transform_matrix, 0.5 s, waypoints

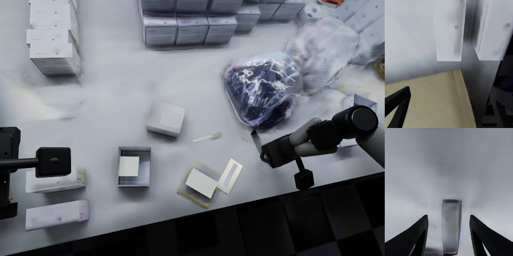R 350 -158 24, 1 -1 -100, -23 97 -1, 46. L 371 439 174, 0 14 -99, -100 1 0, 89. Camera 295 210 608, 27 -24 -93, -18 -96 19
right matrix: -0.973 -0.230 0.007 0.350 -0.230 0.973 -0.012 -0.158 -0.004 -0.013 -1.000 0.024; gripper: 0.046
left matrix: -0.008 -1.000 -0.003 0.371 -0.991 0.007 0.137 0.439 -0.137 0.004 -0.991 0.174; gripper: 0.089

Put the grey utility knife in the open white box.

right matrix: -0.977 -0.212 0.004 0.352 -0.212 0.977 -0.006 -0.156 -0.002 -0.007 -1.000 0.017; gripper: 0.043
left matrix: -0.004 -1.000 -0.007 0.372 -0.990 0.003 0.138 0.439 -0.137 0.007 -0.990 0.174; gripper: 0.090
